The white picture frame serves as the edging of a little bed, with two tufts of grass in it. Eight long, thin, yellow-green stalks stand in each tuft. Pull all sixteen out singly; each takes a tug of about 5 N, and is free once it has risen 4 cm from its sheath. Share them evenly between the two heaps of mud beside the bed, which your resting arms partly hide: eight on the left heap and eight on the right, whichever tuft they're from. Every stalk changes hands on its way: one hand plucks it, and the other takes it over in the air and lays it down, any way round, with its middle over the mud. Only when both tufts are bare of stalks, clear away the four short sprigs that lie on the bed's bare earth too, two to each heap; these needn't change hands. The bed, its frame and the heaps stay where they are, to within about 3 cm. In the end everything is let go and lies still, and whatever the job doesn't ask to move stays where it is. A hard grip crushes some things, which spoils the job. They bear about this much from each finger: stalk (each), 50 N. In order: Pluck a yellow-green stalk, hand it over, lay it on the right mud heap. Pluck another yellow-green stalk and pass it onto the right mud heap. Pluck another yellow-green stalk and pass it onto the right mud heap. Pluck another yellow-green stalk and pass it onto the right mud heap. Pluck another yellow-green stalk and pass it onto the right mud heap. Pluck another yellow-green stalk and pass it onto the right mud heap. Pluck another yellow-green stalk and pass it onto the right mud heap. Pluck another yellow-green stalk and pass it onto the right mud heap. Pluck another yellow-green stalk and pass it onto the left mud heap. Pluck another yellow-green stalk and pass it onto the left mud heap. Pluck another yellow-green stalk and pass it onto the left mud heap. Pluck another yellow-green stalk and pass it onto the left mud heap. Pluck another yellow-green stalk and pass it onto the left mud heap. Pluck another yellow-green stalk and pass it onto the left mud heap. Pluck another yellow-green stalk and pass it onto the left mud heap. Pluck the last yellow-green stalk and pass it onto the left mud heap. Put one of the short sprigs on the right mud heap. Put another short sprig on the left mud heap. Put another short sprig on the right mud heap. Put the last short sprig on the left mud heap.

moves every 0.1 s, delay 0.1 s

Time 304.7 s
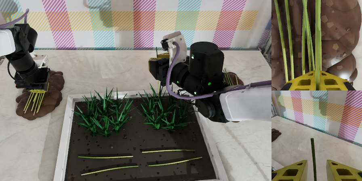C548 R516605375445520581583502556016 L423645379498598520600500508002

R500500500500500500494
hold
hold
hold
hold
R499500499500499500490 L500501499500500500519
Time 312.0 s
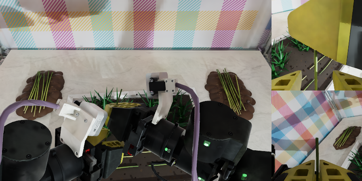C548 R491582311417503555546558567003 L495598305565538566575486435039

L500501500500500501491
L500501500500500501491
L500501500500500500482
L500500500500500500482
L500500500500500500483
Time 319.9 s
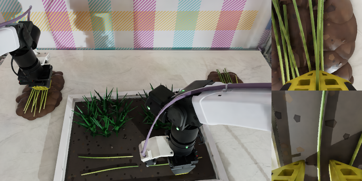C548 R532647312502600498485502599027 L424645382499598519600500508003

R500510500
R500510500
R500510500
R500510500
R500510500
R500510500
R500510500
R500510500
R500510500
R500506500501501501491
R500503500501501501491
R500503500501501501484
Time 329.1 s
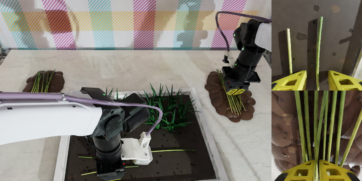C548 R585645377500600503600500498003 L490647310502600501517501402025

L493502498498500502484
L494502497498500502486
L494502496498500502492
L494502496
L494502496
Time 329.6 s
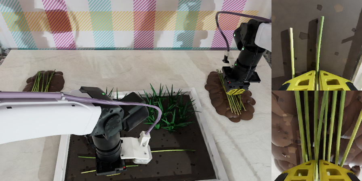C548 R585645377500600503600500498003 L490647310502600501517501402005

L494502496
L494502496
R500500500500500500517 L494502496498500502496
R500500500500500500517 L494502496
R500499501500500500512 L494502496
L495502496
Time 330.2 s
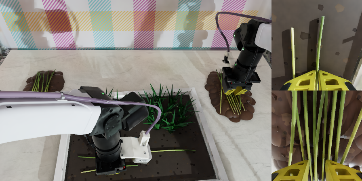C548 R585646377500600503600500498018 L490647311502600501518501402003

L495502495
L495502495
R499489500502495501500 L495491495
R499479500503490502500 L495480496
R497464494505481505500 L490460494499497502498
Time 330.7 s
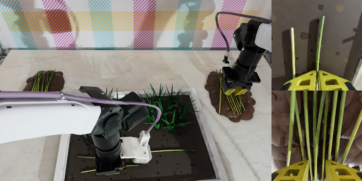C548 R585646377500600503600500500018 L490647310502600501518501402003

R494449487507474507500 L486440494499494502498
R490442472510469509506 L473430497502484499498
R486441459511466509506 L462426501506473495498
R481453447512464510500 L449435515507465495498
R478467447514463510500 L444447528506462497498
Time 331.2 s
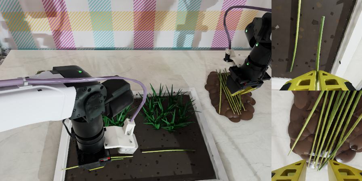C548 R582633364489599505594509534024 L476629309500600499536499407003

R476478446515462511500 L447460545504464498498
R474481449516462511500 L454464558505467498498
R470480454518462511500 L459472567506469497498
R465480456518463511500 L459483569505470498498
R456481459518462512500 L458493568504471498498
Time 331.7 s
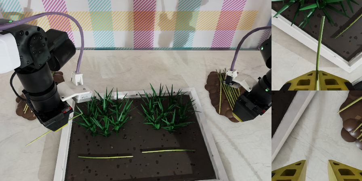C548 R574630337474596506569514571024 L453621331500600499574500433003

R449483461517462512500 L458495569505471498498
R443492469516462512500 L459498571507471498498
R443500474515463513500 L459500571507470498498
R450511485514466512500 L459504571507469499498
R456518492513469512500 L458506571507468499498
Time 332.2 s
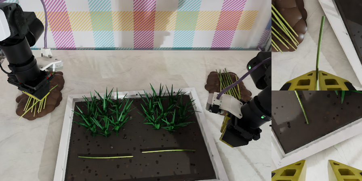C548 R558631322462592502533512594024 L434625355500600500592500461003

R465516500513475511500 L464515561506468499498
R472516504511480510500 L470523551506467499498
R481509505508487508500 L483525532504472499498
R487503505506492506500 L493521524505477500498
R490497503504495505500 L499507522508485500498
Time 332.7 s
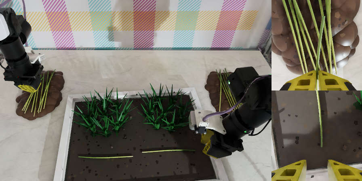C548 R549638321455589500507504600024 L420640371500600497600500499003

R491497501503496504500 L501498523510490501498
R491497499502497504500 L501496520509494501498
R491497499501497504500 L501495518508495501498
R493497498501498504500 L501495517508496501498
R496498499 L501495517508496501498
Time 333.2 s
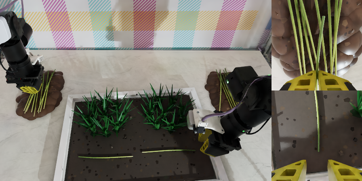C548 R548638321453588501505502600024 L420640373500600500600500505003

R498499499 L501495515507497501498
L501495511505498500498
L500496507503499500498
L500496504
L500496504
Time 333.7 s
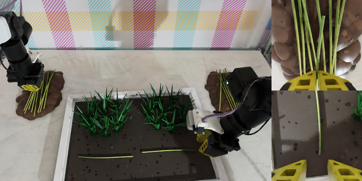C548 R547638321451587500504502600024 L420640375500600504600500508003

L500496503
L500496503
hold
hold
L500502498
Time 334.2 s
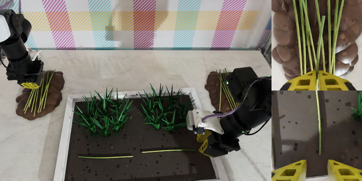C548 R547638321451587500504502600024 L420639377499600506600500509003

L500502498
L500502498
L500502498
L500502499
L500502499
L500502499
L500502499
L501502499
R497505501 L501506499
R493510503499501499500 L500509499
R489516503 L500514498
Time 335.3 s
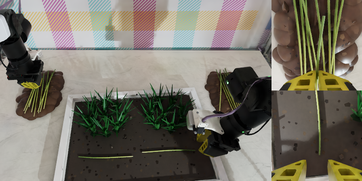C548 R547638321451587501503501600024 L420639377499600506600500509003

R487521505 L500517498
R490524504498503499500 L500516499
R493524504497504499500 L500514500
R496519504498504498500 L500510500
R497516505498503498500 L500508499
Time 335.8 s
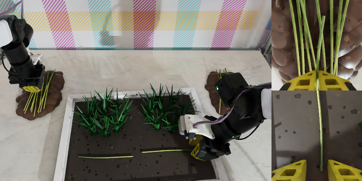C548 R542643321450586502503500600024 L420643376500600506600500509003

R498516503498502498500 L500505499
R498517502497502498500 L500504499
R498519500496502498500 L501504498
R497519501496502497500 L501504498
R498516501497502497500 L501504498
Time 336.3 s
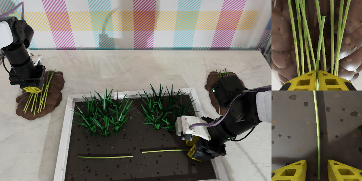C548 R541645321449586502503499600024 L420644377500600506600500509003

R500513501497502497500 L500502499
R502512501497502497500
R503512501497502497500
R503512500497502497500
R503512500497502497500
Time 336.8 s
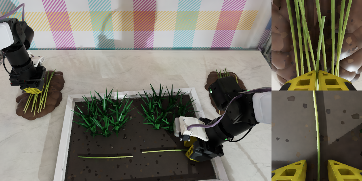C548 R540646321449586502503499600024 L420645376500600506600500509003

R503511500497502497500
R503511500497502497500
R503511500497502497500
R503511500497501497500
R503511500497501497500
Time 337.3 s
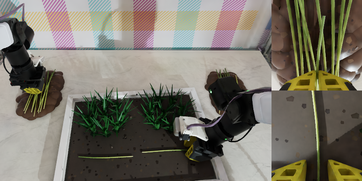C548 R540646322449586502504500600024 L420645376500600505600500509003

R503511499497501497500
R503511499497501497500
R503507500497501497491
R503503500497501497491
R503503499497501497486
R503503499497501497489
R503503499497501497500
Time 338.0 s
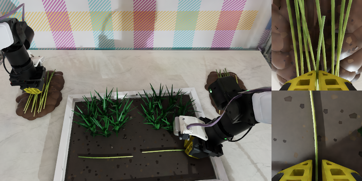C548 R540646322449586503505499600003 L420645376500600505600500509003

R503503498497501498500
R503503499498500498500
R503503498498500498500
R503503498498500498496 L500500500500501500518
R503503498498500498500 L500500500500500500518
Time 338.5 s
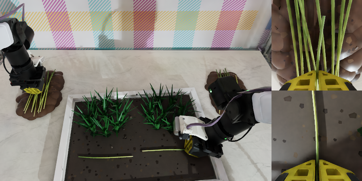C548 R540646322449586503505499600003 L420645376500600505600500509005

R503503498498500498500 L500500500500500500513
R502503498498500498500
R502503498
R502503498
R508493498 L501485499501506501500
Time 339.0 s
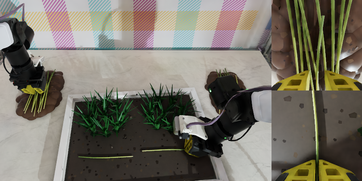C548 R540646322449586502505500600002 L420645376500600505600500508018

R513483497 L502471498501511502500
R524466495 L512451486502521503500
R533449494500501499498 L524431473503530504500
R546437493503502501498 L540430453504534505510
R554432490505503503498 L551431438505536506510
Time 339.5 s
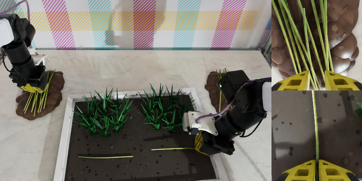C548 R548640322453588499508505599002 L424639373500600505599500489021

R556445495504512503498 L554443432506535506505
R553457500502520503498 L552454438507533506500
R539469511502526503498 L550465442507531506500
R531473522504530502498 L549469445508530506500
R523477531506534502498 L552472447509530506500
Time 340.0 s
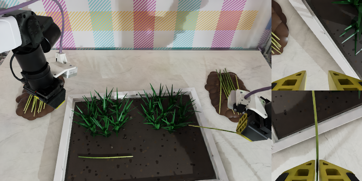C548 R570626325455589511534506594002 L449624344499600504584503446027

R523479540507538501498 L555473449510530505500
R524481550509540500498 L559479453510530504500
R524482558511542499498 L561485456509529504500
R523486566511543499498 L562496463508528504500
R521491573511543499498 L564504469508527503500
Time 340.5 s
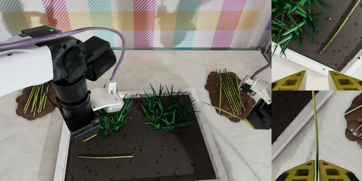C548 R579626337468591527575507565002 L480620319497600510546510412027

R516498581511543499498 L553523483508527503500
R511501586512543499498 L544541495507527504500
R509508578513542498498 L526542506507522503500
R509512567514541498498 L515535514507518501500
R509510550515535498498 L510515515508512498500
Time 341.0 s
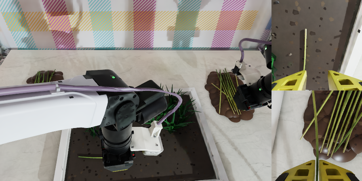C548 R581638359489593534597503523002 L494636311495599511514512402027

R508506539515529499498 L509502514508507497500
R507497529515519500498 L507495512507504497500
R505493522512512500498 L503494510506502499500
R505492518510507500498 L501495507505501500500
R504491515509504500498 L500495506504500500500
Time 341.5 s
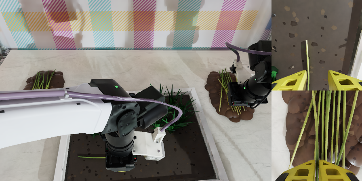C548 R582641365498591541600502501002 L496638313498599515508515401027

R503491514509503500498 L500495505503500500500
R503491513508502499498 L500495503
R502492512508501500498 L500496502
R501492511507500500498 L501496502
R500493508505500500498 L501496501
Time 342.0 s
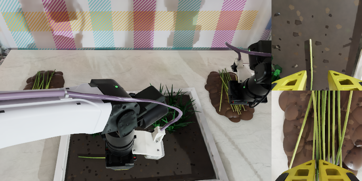C548 R583641367500589545600501499002 L496638314497598517508517402027

R499493505503500500498 L501496501
R499494503 L501496501
R500495501 L501496501
R500495501 L501496501
R500495501 L501496501
R500496501 L501496500
R500496501 L502496500
R500496501 L502497500
R500496501 L502497501
R500496501 L502497501
R500496501 L502497501
R500496501 L502497501
R500496501 L501498501
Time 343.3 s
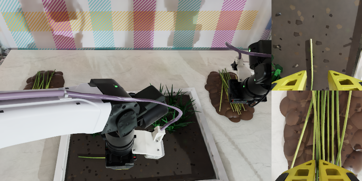C548 R583641369500589546600501498002 L496637314497598517508518402027

R500496501
R500496501
R500496501
R500497501
hold
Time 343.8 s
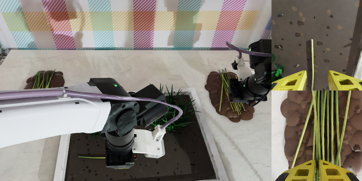C548 R583639369500588547600501498002 L496637314498598518508518402027

hold
R500501498
R500501498
R500505498 L499506503502500500500
R500509498 L498511506504501500500
R500513498 L497519508505501500500
R500518498 L494526509505501502500
R500520498 L493526507503501502500
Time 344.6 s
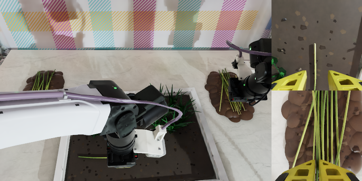C548 R583639369500588548600501498002 L497638316500598521507520402027

R500523498 L495524507
R500523497 L494523506
R500522497 L493523504500500504500
R500521497 L492524502499499505500
R500522496 L490527501499499505500
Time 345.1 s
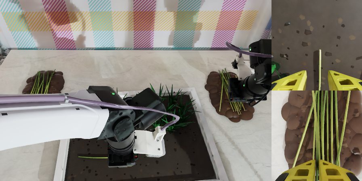C548 R583640370500587549600501498002 L498641318503597524507524403027

R500520496 L489530500498499506500
R500516497 L488532500497499506500
R500508499 L489529500497499506500
R499506497 L489527499497500506500
R499506496 L489526497497500506500
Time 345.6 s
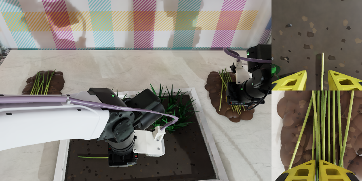C548 R583643370500587549600501498002 L498642319504597525507525403027

R500506496 L489526496497500506500
R499505496 L489525496497499507500
R500505496 L489524496497499507500
R499505496 L490520497497499506500
R500505496 L493512498498499503500
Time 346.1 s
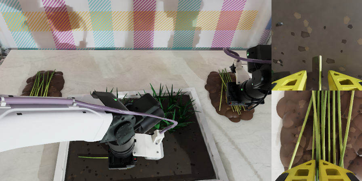C548 R583644370500587549600501498002 L497646319501597524506524403027

R500504496 L495509499
R499504496 L495509499
R500504496 L495509499
R500504496 L494509499
R499504496 L494509499
R499504496 L494509499
R500504497 L495509499
R500503497 L495509499
R499503497 L494509499
R499503497 L494509499
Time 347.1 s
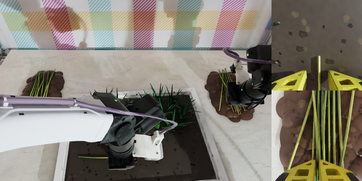C548 R583644370500587549600501498002 L497646319501597524506524403027

R500503497 L495509499
R500502498 L495509499
R500502498 L495509499
R500502498 L494509499
R500502498 L495509499
R500502498 L495509499
R499502498 L495509499
R500502498 L495509499
R500502498 L495509499
R500502498 L494509499
R500502498 L495509499
R500502498 L494507499499499503491
R500502498 L494505499499500503491
R500501498 L495505499499499503484
R500501498 L495505500499499502486
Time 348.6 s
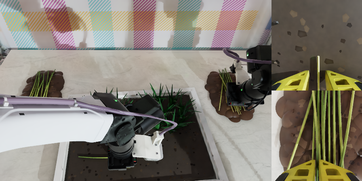C548 R583644370500587549600501498002 L497647319500597523506523403014

R500501498 L496504499499500502492
L496504499
L496503499
L496503499
L497503499
R500501498500499500518 L497503499499500502496
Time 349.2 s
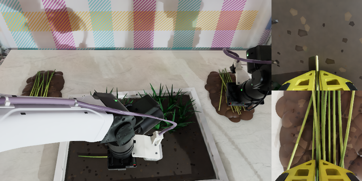C548 R583644370500587549600501498002 L496647319500597523506523403005

R500501499500499500518 L497503499
R500501499500500500513 L497503499
R504500499 L498503499
R504500499 L498503499
R504500499 L498502500
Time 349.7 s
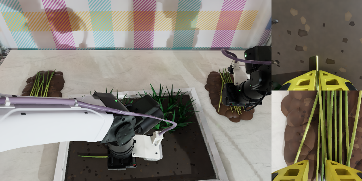C548 R581644370498587549600502500019 L496647319500597523506523403004

R504497499 L498492497
R504495499 L499482494
R504491498 L494462489500497501498
R504487497 L489442483500495501498
R504481496 L471430484501485498498
R504476494 L457421486504475494498
R504469493 L445426506505469493498
R504462494 L437439525504466495498
